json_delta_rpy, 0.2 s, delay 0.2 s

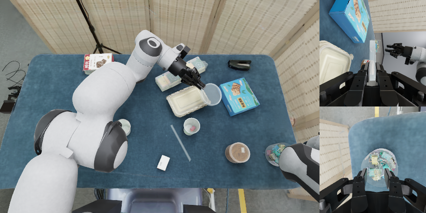R 332 -553 128, 0 -20 -98, -2 98 -20, 33. L 602 -189 148, -50 -81 -29, -15 -25 96, 12. Camera 244 -36 821, 35 2 -94, 6 -100 0

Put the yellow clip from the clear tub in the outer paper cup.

{"right": {"position": {"x": -2.2, "y": -4.9, "z": -27.9}, "rotation": {"roll": -0.2, "pitch": -0.3, "yaw": 2.2}, "grip": 0.26}, "left": {"grip": 0.00}}
